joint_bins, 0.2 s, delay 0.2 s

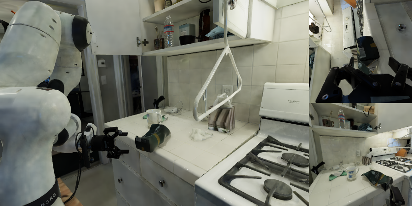R joints 36 33 18 -144 -80 82 95, 369 87 32, 65 -76 -5, 5 10 -99, 89. Camera -32 -461 356, 71 67 -21, 67 -74 -6

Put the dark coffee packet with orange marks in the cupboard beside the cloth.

130 128 127 128 128 128 128 255
